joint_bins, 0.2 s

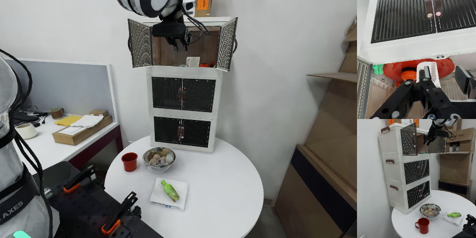R joints 16 -1 -14 -121 21 163 -25, 696 14 666, 70 12 -70, -14 99 3, 40. Camera 15 -368 625, 80 46 -39, 50 -86 2

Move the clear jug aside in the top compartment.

128 132 128 134 122 127 135 116
